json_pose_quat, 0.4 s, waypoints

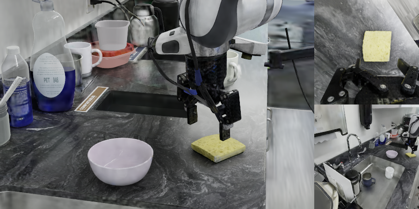R 393 -310 55, -6 -8 -99, -76 65 0, 88. Camera 316 518 448, 20 -91 -38, -98 -21 0
{"arm": {"position": [0.393, -0.310, 0.055], "rotation": [0.045, 0.416, -0.908, 0.022], "gripper": 0.088}}

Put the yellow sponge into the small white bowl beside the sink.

{"arm": {"position": [0.390, -0.314, 0.014], "rotation": [0.048, 0.417, -0.907, 0.021]}}
